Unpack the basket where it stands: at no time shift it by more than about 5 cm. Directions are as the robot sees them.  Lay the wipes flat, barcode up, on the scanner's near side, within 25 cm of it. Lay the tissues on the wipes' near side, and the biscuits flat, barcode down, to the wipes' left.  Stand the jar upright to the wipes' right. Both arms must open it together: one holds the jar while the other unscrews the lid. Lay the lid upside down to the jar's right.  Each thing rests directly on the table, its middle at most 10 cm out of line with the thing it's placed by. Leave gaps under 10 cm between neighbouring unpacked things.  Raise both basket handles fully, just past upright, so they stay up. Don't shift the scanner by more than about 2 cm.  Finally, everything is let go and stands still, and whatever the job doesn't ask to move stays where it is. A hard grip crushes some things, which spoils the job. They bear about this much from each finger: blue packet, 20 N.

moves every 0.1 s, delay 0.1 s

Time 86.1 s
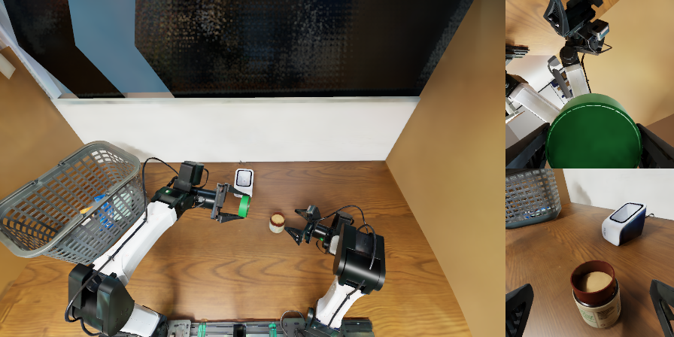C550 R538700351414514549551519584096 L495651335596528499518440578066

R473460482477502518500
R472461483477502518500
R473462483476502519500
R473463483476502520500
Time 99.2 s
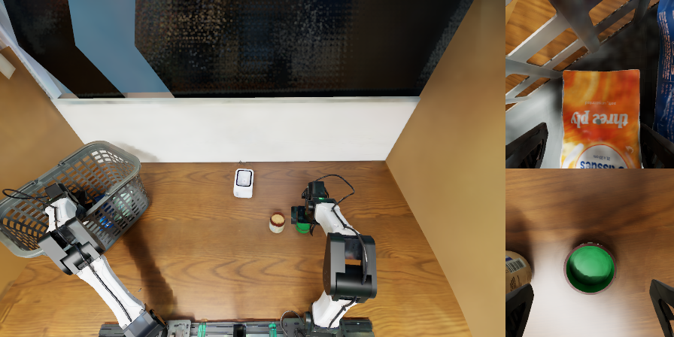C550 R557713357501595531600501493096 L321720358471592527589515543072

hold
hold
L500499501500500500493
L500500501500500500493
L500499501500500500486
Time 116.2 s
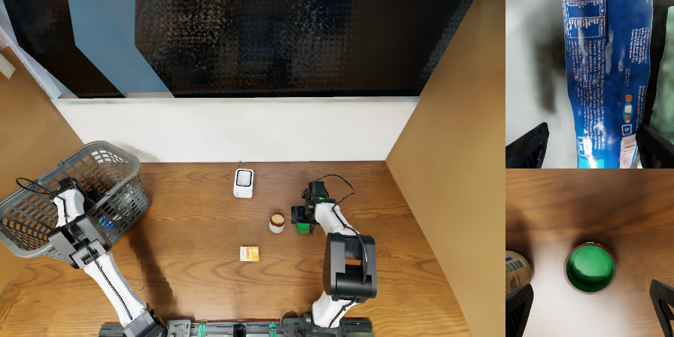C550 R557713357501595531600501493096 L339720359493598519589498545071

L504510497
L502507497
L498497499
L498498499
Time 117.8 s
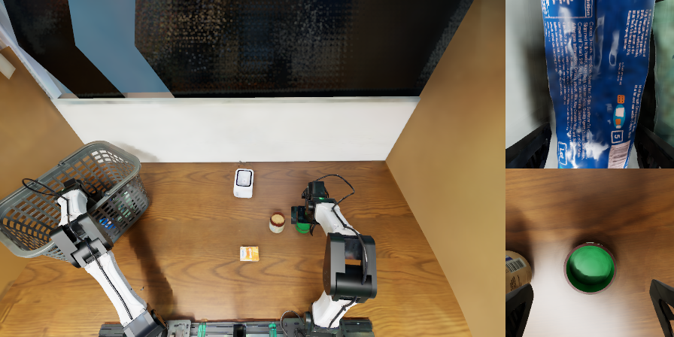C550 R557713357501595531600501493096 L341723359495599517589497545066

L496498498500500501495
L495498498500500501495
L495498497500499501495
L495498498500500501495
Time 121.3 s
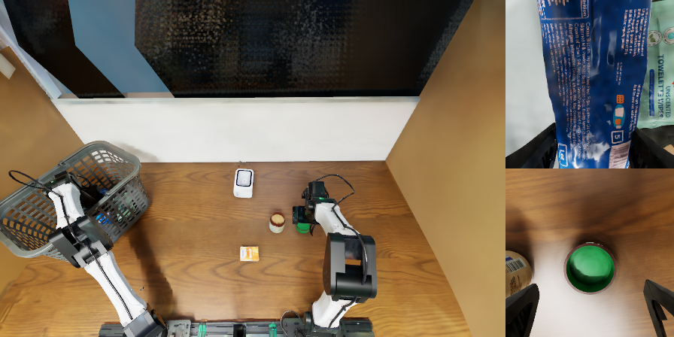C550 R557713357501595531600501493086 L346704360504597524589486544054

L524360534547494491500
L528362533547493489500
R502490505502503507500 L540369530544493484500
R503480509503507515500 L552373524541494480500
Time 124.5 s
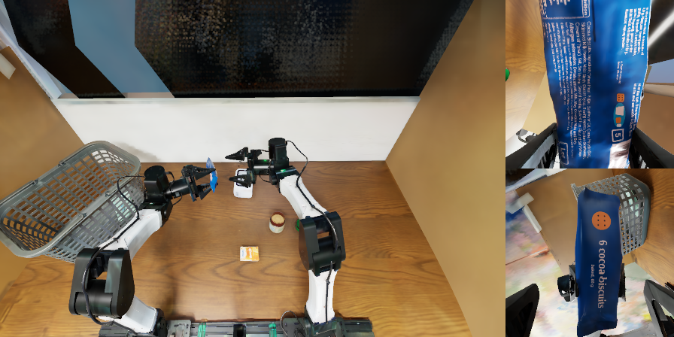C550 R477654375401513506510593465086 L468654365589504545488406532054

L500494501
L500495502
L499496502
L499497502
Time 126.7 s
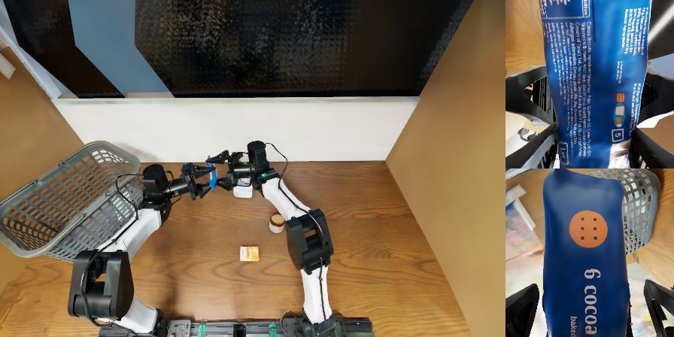C550 R460656373401513504511593465086 L468652365590503544488405530054

R501500504
R501500503
R500499502
R500499501501500500495
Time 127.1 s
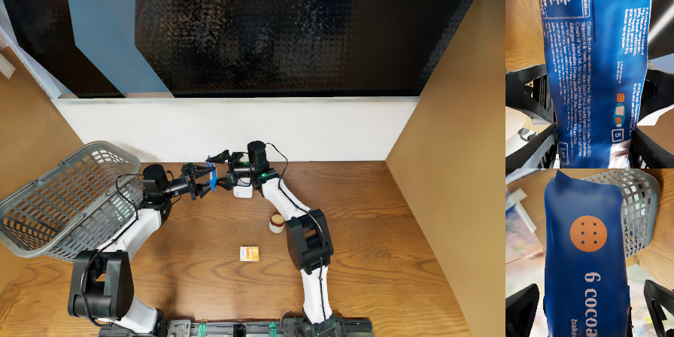C550 R460656373401514505511593465086 L468652365590503544488405530054

R500499501501500500495
R500499500501500500495
R500499500501500500495
R500499500500500500495
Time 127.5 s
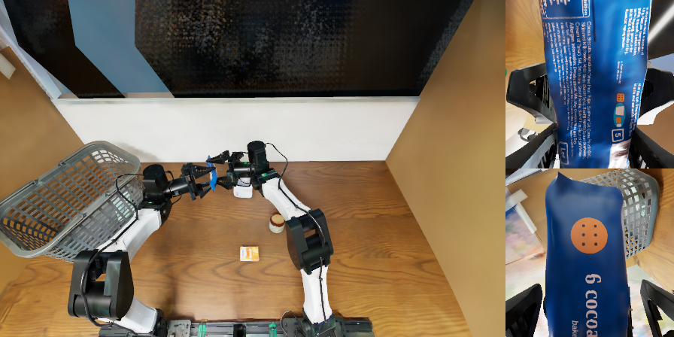C550 R460656374401514506511593465080 L468652365590503544488405530054

R500499500501500500495
R500499500501500500495
R500500500500500500495
R500500500500500500495
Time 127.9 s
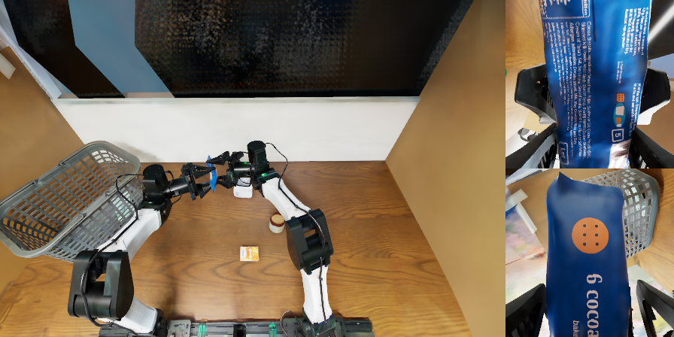C550 R460656374401514506511593465072 L468652365590503544488405530054

R500500500500500500495
R500500500500500500495
R500500500500500500495
R500500500500500500495
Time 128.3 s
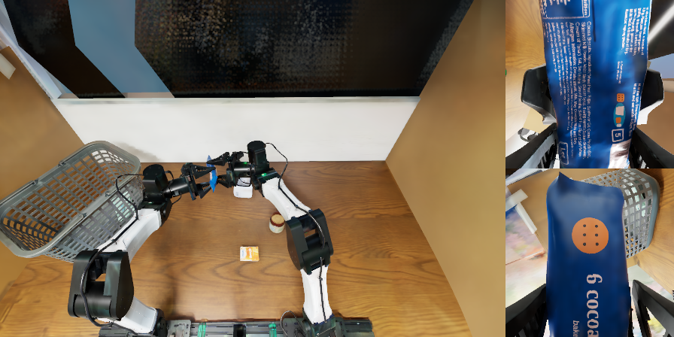C550 R460656374401514506511593465065 L468652365590503544488405530054

R500500500500500500495
R501500500500500500495
R500500500500500500495
R500500500500500500495
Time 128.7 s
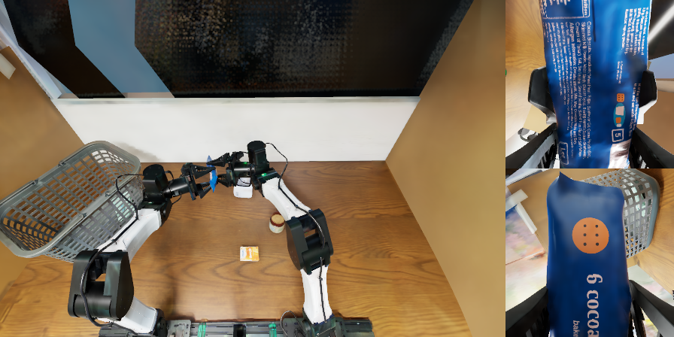C550 R460656374401514506511593465059 L468652365590503544488405530054

R500500500500500500495
R501500500500500500495
R500500500500500500495
R500500500500500500495
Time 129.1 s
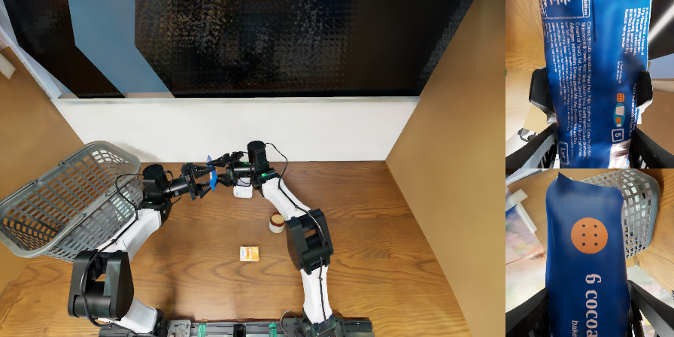C550 R460656374401514506511593465057 L468651365590503544488405530054

R501500500500500500507
hold
hold
hold
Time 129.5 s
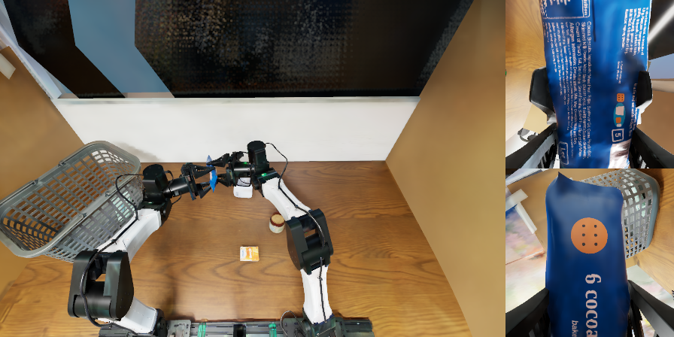C550 R460656374401514506511593465056 L468651365590503544488405530054

L500501500500500500540
L500501500500500500540
L500501500500500500523
hold
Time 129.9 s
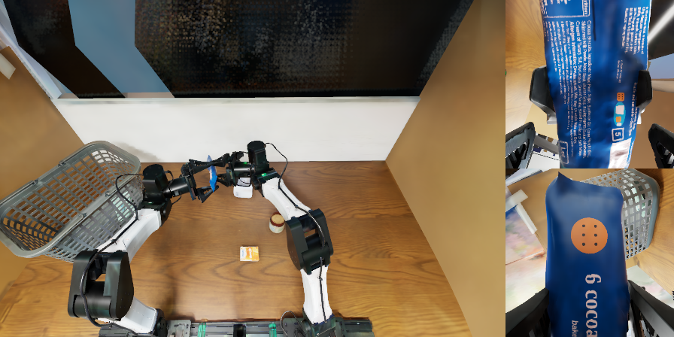C550 R460656374401514506511593465056 L468651365590503544488405530095

hold
hold
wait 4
L485501495
L470501490
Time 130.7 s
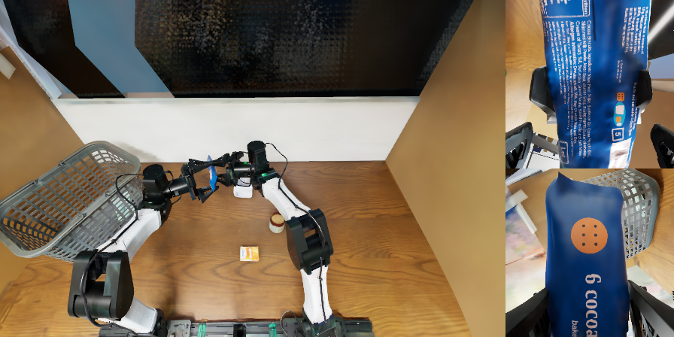C550 R460656374401514506511593465056 L468651365590503544488405530096

L453499486500499501500
L446497484501499501500
L440492492504496505500
L436489501506492509500
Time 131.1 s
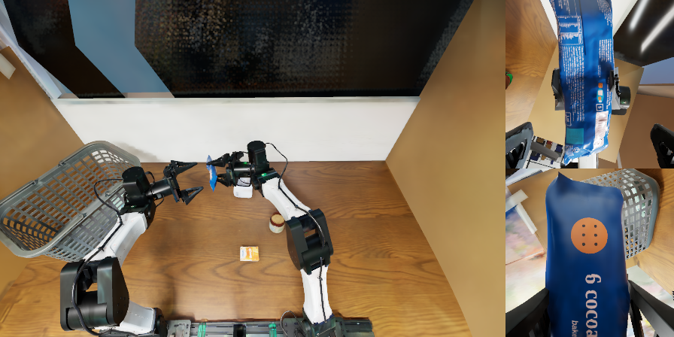C550 R460656374401514506511593465056 L452651362587504550487406531096

R499511497502502494500 L431477513513487515500
R498523494504503488500 L427465521520485521500
R498536490509505479500 L424468526520484526500
R496541486515505473500 L420477531517482529500
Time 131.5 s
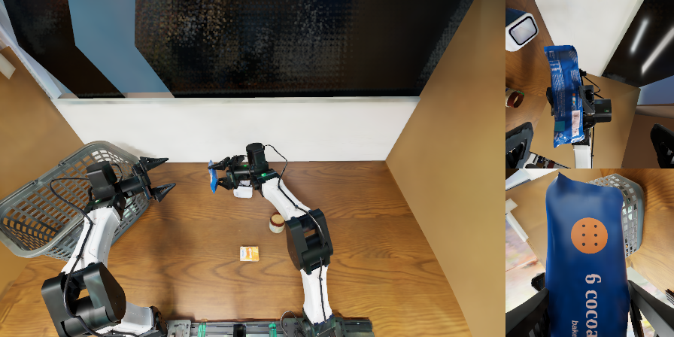C550 R461663373403523507519590461056 L429644364576513563493404528096

R498543484520503467500 L416489532514482533500
R502541485523501464500 L413493531511482535500
R508538487524499462500 L411504528507484538500
R511535490524497461500 L409513526503486539500
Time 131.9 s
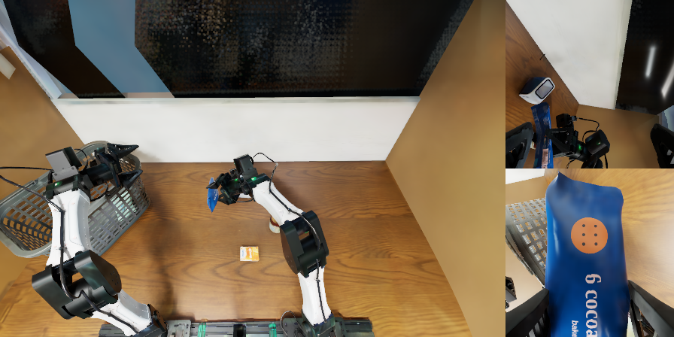C550 R460683366418556510550580467056 L402638371556526578517404521096

R513533491522496460500 L413533522497490538500
R514532493520495460500 L417549518493493536500
R514532496519494459500 L426566512488497533500
R515536499518494459500 L433574507485500531500
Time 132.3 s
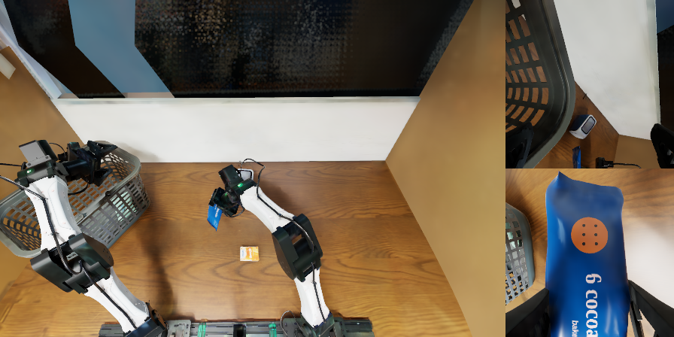C550 R463697359446583516581556484056 L377646376534547581545416530096

R517544499515494459500 L442581501482503530500
R519548498513495459500 L448584496479506529500
R518542501512496465500 L461585489475510528500
R516534504511497471500 L469586483472514527500
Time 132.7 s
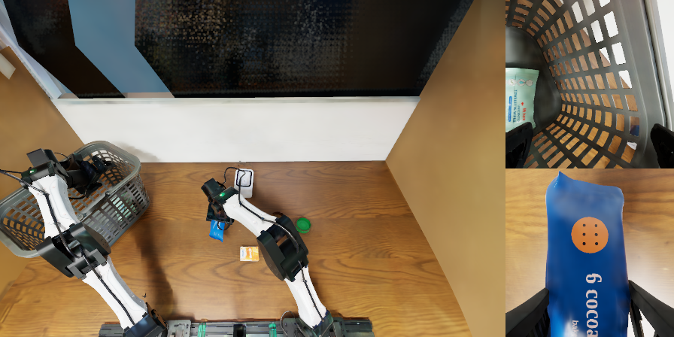C550 R467714354484596524599517499056 L360673375520573565568441545096

R513525507509498480500 L481577480472516525500
R510520508506500487500 L489567479473518522500
R506518508505500493500 L498552483477516517500
R503519507504501496500 L503544486480514512500
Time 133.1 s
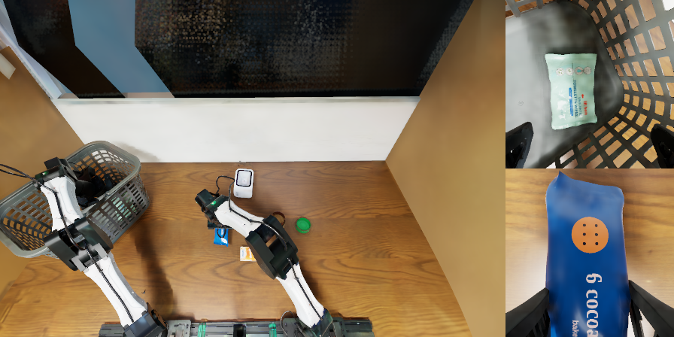C550 R470722355497596529600502502056 L355690369511589544583467546096

R504521503502501497500 L502534489485509507500
R507526499500501496500 L502528491489505503500
R508522497499501495500 L502524493492503500500
R508516497499501495500 L504522495493502498500
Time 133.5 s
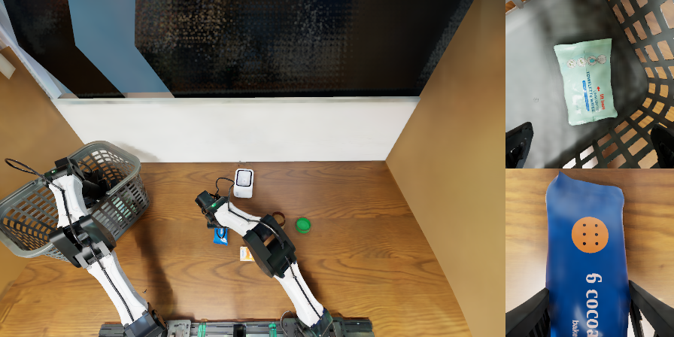C550 R468726357496595532600503502056 L355695367506594534589480541096

R507509497499501496500 L504519497494501498500
R507507497500501497500 L504519498495501498500
R506507498500501497500 L504516499496501498500
R507507497500501497500 L504510499497500498500
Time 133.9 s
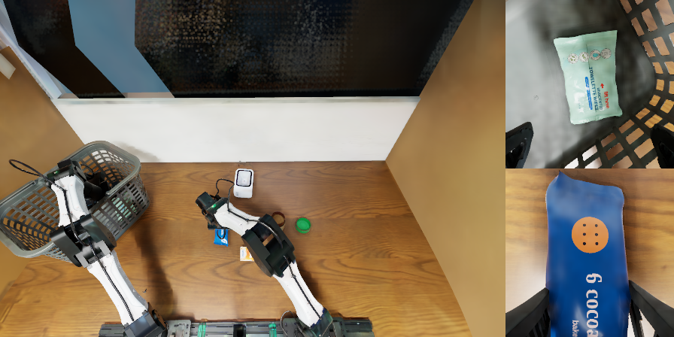C550 R469727357498595532600502502056 L356698367507595530589481541096

R505505498 L502505499
R503504498 L501502500
R501502500
L499497502
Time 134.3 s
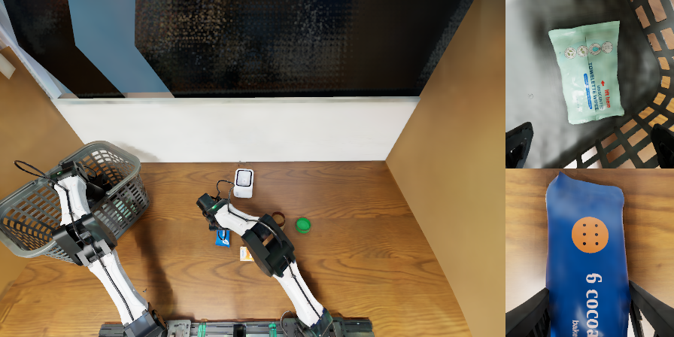C550 R471728357500595532600500502056 L357701366508596527589481541096

L499496502
L499496502
L499497502
L499498501
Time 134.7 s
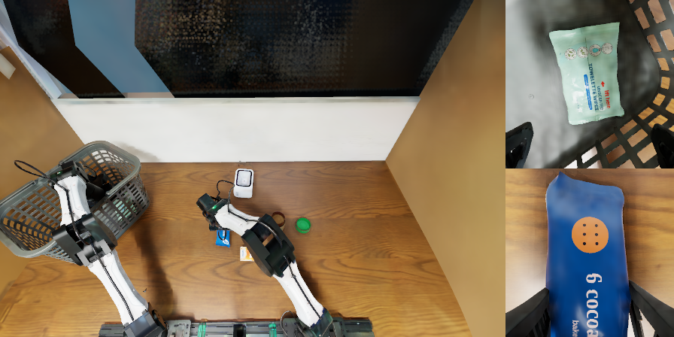C550 R471728357500595532600499502056 L356700366508596528589481541096

hold
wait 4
R500500500499500500540 L504512503496495502500
R500500500499500500540 L507524506492490503500
R499500500500500500521 L510534507490487503500
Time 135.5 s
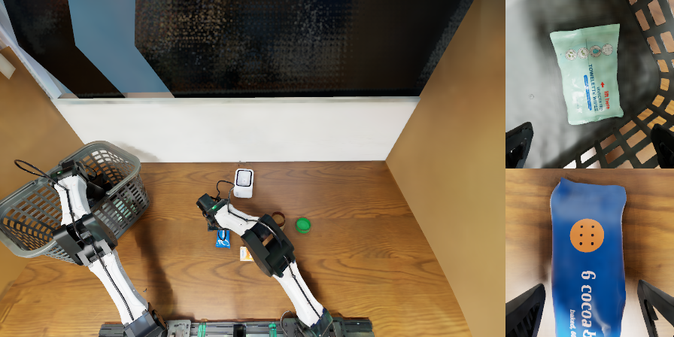C550 R471729357500595532600499502085 L357700367506596527589482543096

L509543504489486502500
R499481498 L503540498491489501500
R500464495 L499534495493492501500
R497452497 L497529494496495500500
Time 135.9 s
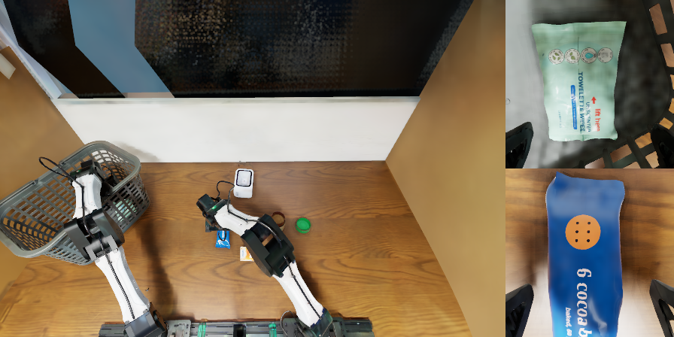C550 R472729355503596530600497502096 L360710371502598521584487553096

R491440503505500505500 L498527495497497500500
R489445507506500507500 L500527495497499500500
R489455508507500507500 L500526495497499500500
R493467506505500506500 L501521495497500499500
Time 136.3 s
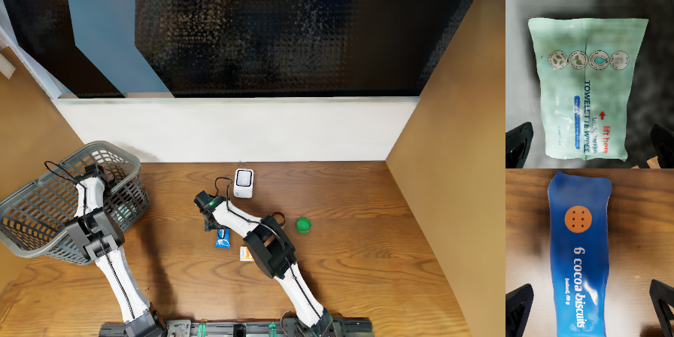C550 R472721354504596528600495503096 L359716371500598520583488555096

R495474504504501504500 L501516495497500499500
R495475504504500504500 L501513495
R495474504504500504500 L501511495
R495477504504500504500 L501510495
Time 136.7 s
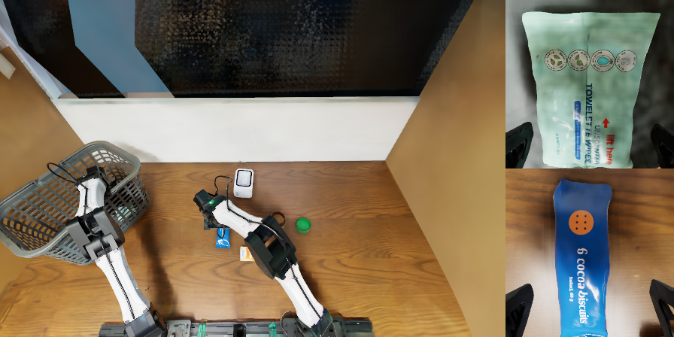C550 R472719354503596529600496502096 L359718371501598519583488555096

R496482503503500503500 L501510495
R498491501 L500507497
L500504498
R501503499 L500502499
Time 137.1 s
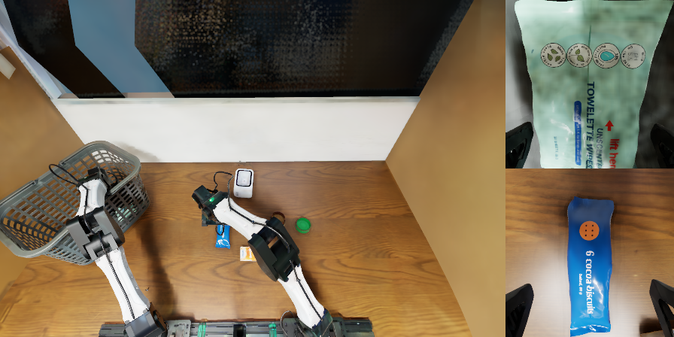C550 R470713355500595532600499502096 L360720370501598518583489555096

R501503500 L500502499
R500503500
R500503500 L500502499
R500503500 L500502498
R500503500 L501502499
R500503500 L501502499
R500503500 L500502498
R500503500 L501502499
R500503500 L501502499
R501503500 L500501499
R501504499
R501504499
R501504499 L500501499499500500493
R501504499 L500501499499500500493
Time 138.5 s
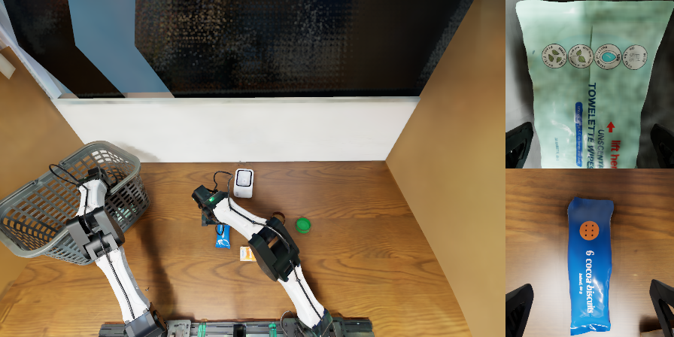C550 R470713355500595532600499502096 L360720370501598518583489555095

R501503499 L500501499499500500486
R501503499 L501501499499500500486
R501504499 L500501499500500500486
R501503499 L501501500500500500486
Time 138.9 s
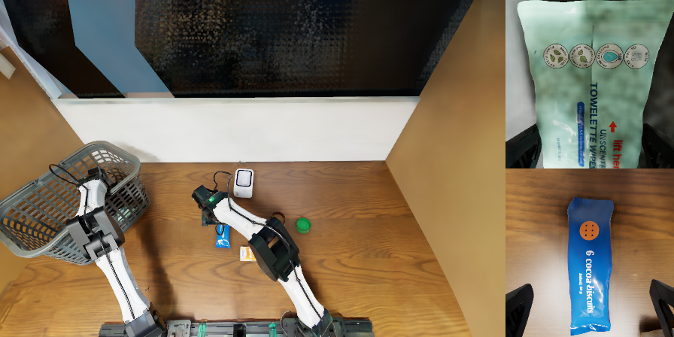C550 R470713355500595532600499502096 L360720370501598518583489555076

R501503499 L501501500500500499486
R501503499 L501501500500500499486
R501503499 L501501500500500499486
R501503499 L501501500500500499486
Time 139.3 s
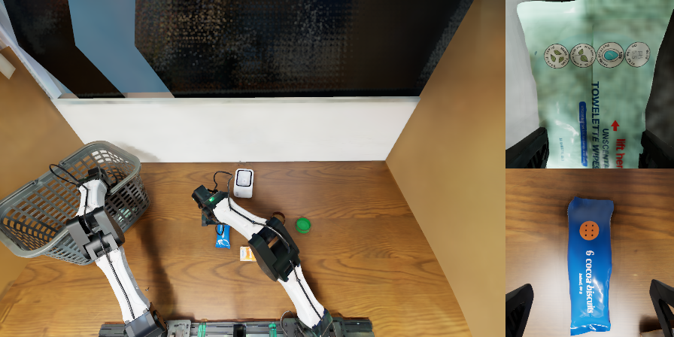C550 R470713355500595532600499502096 L359720370500598518583490555065

R501502499 L501501500500500499493
R501502499 L501501500500500500493
R501502499 L500501500500500500493
R501502499
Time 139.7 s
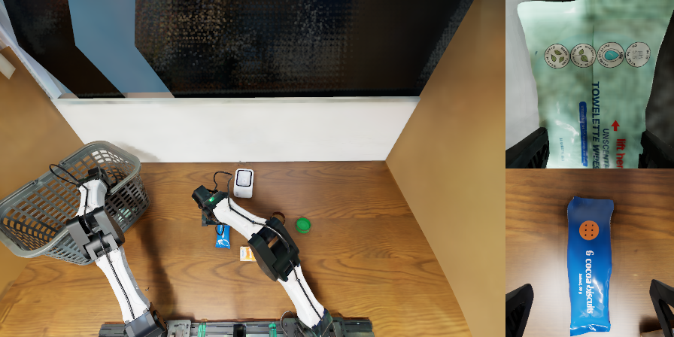C550 R470713355500595532600499502096 L359720370500598518583490555065

hold
hold
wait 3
L500486499
L501471498
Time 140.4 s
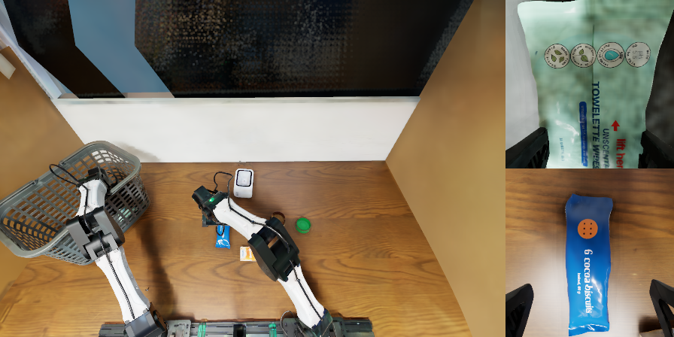C550 R471714355501595531600499502096 L360720370501598518583490556065

L496451503505498499490
L487433514513496499490
L483411526527492497490
L481399530536489493490
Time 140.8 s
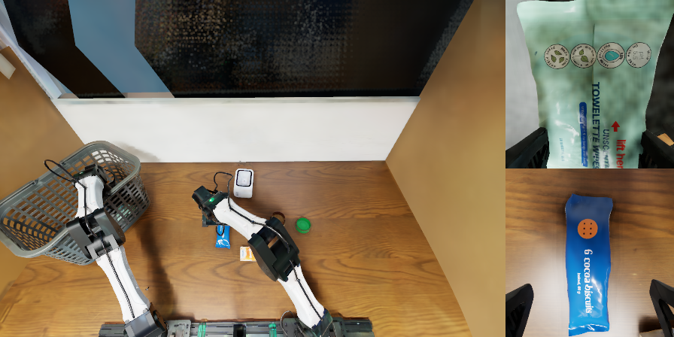C550 R471714355501595531600499502096 L361712368506599515581487557065

L492391526539488489490
L502378528542488488490
R499492504499502508500 L519371527542490487490
R499484507497503516500 L529361525543492486490
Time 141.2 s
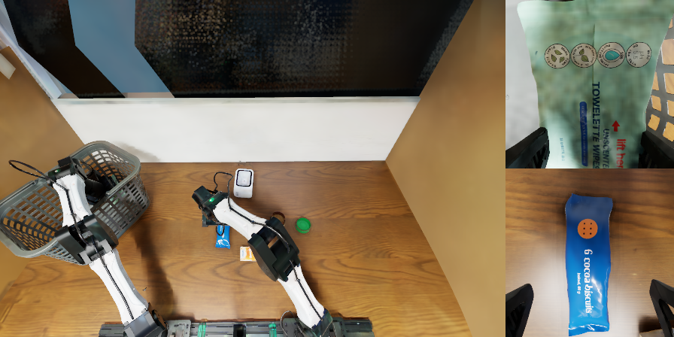C550 R470714355500595532600500502096 L358690376513587547568457559065

R499471510495505527500 L542361517540494484490
R501454515494507536500 L551369510536497481490
R499438517494507543500 L565388503530500477490
R495432514494506546500 L579402500526504474490
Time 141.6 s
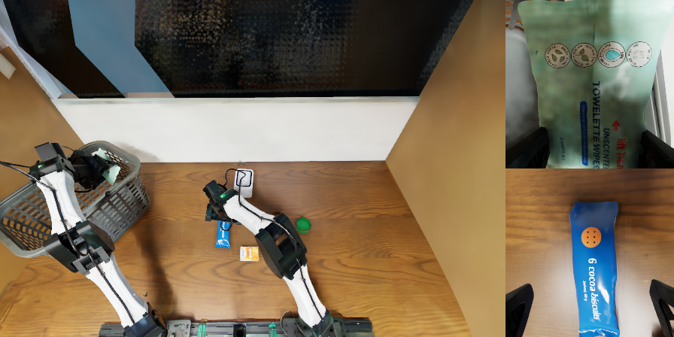C550 R471710360476593527596527493096 L367661382519563575555430545065

R494434509492504547500 L594421493520509471490
R495436505491502547500 L600433487516512470490
R498435504490500547500 L601447481511514470490
R500431503490499547500 L604456477507517469490
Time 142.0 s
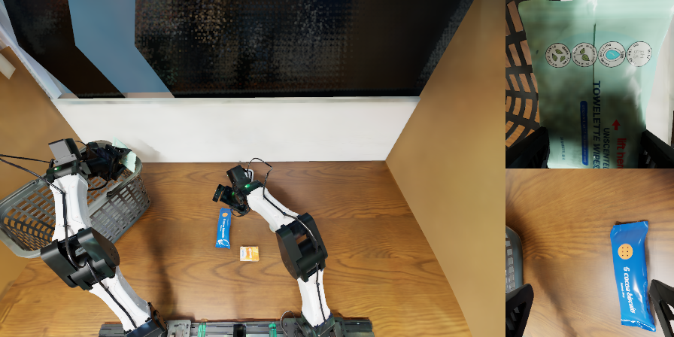C550 R471698367444578526577561484096 L389651384536546581539413531065

R503426502489497548500 L602464473505518471490
R506423500488495548500 L596468470503518472490
R510421498487491545500 L593470466501518474490
R515420495485488543500 L591472464500519475490
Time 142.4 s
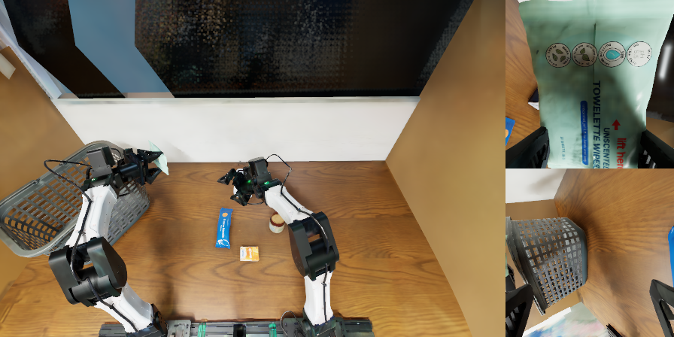C550 R473679375412541524535590476096 L424653381563528572514404525065

R516427492486486536500 L588474461499520476490
R518441488484485528500 L585477460497520477490
R515460487483486518500 L576478461496519479490
R512475489484487512500 L568479462495518482490
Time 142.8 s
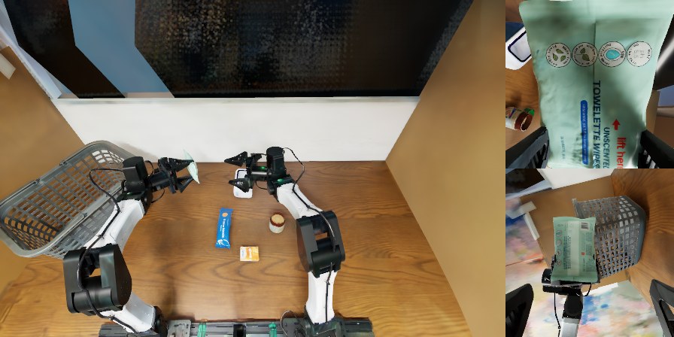C550 R477660377402512515507596474096 L450657374579515559500403525065

R508486492489491507500 L550476468496514486490
R506490495493494504500 L538473473498511489490
R506491496496496502500 L520470481502507492490
R506492498499497501500 L510469487504504495490
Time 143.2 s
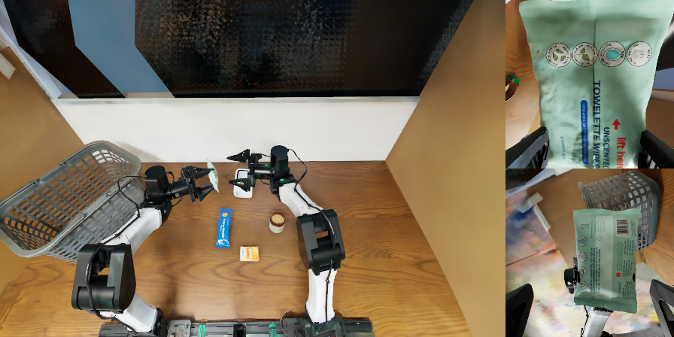C550 R478657376400505507502593463096 L467659367588508547490406534065

R506493499 L504469490505503497490
R506492500 L503469491507503499490
R505493500 L503469491508503499490
R502493500 L503468492509502499490
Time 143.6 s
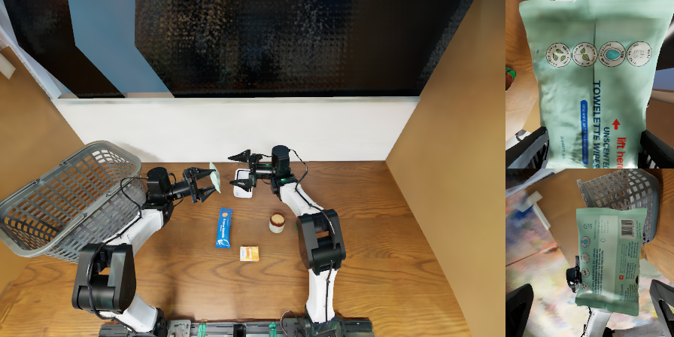C550 R479656375400505506502592462096 L468659366589507545488408538065

R501494500 L503469492509502499490
R500496500 L502474494508502499490
R500498501 L501482498506501500490
L500490501503500500490
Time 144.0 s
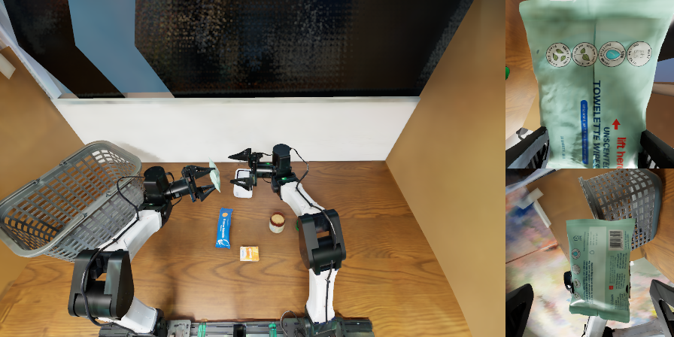C550 R479655375400504505502593463096 L468654364590504544488406532065

L500495502
L500497501
hold
hold
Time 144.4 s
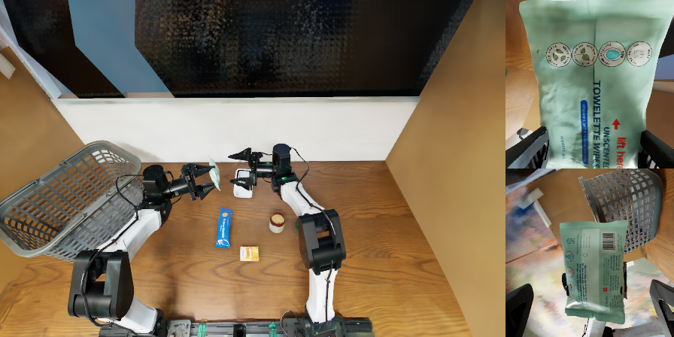C550 R479655375400504505502593463096 L468652365590503544488406531065

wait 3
R490501498
R479501496500499500500
R472501496
R466501496
R467501498
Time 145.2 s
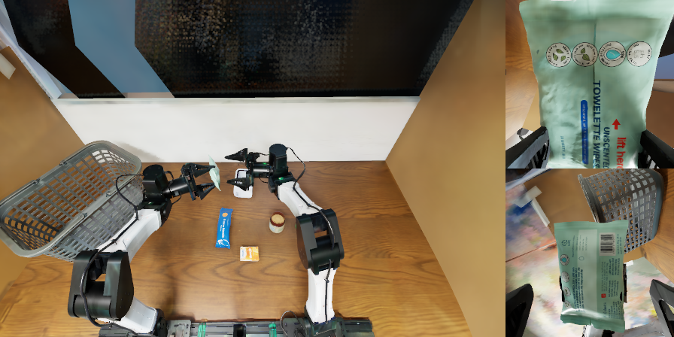C550 R473655374400505503503593463096 L468652365590503544488406531065

R471500500
R474500502
R476500502499503500500
R483500502499503500500
